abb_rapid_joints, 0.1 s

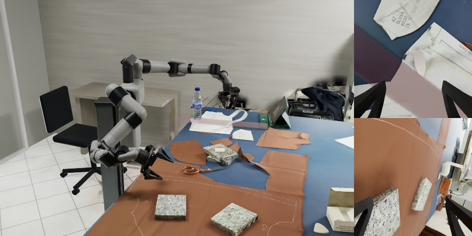R joints 38 42 85 -99 3 -56 -72, 301 -566 112, 86 6 -50, 50 3 86, 90. L joints -72 41 -50 -77 12 49 -74, 610 210 149, 14 -28 -95, -89 -46 1, 66. Torso joints 704. Base. Camera 452 -1801 793, -8 94 -34, 100 8 0
T_ROB_R: MoveAbsJ [37.9,41.9,85.0,-99.3,2.5,-55.9,-71.7], vmax, fine, tool0;
T_ROB_R: g_MoveTo 90.0;
T_ROB_L: MoveAbsJ [-72.0,40.8,-50.2,-77.2,12.4,49.5,-74.1], vmax, fine, tool0;
T_ROB_L: g_MoveTo 66.4;
Set_torso [704.0];
Set_base [0.0,0.0,0.0];

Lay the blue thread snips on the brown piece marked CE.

T_ROB_L: MoveAbsJ [-70.9,43.2,-49.2,-78.0,11.5,48.8,-74.4], vmax, fine, tool0;
T_ROB_L: g_MoveTo 67.7;
